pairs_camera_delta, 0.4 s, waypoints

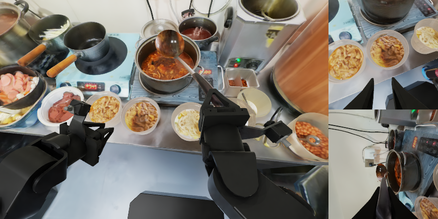R 104 -30 300, 6 -78 62, 12 62 77, 12. L -159 53 385, 33 -27 90, 90 38 -22, 27. Camera 552, -4 -43 -90

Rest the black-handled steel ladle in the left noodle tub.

R: position x=+25 y=+163 z=-28 rotation rx=+4.2 ry=+0.1 rz=+2.4 grip=-12 | L: position x=+0 y=+0 z=+0 rotation rx=+0.0 ry=+0.0 rz=+0.0 grip=+1
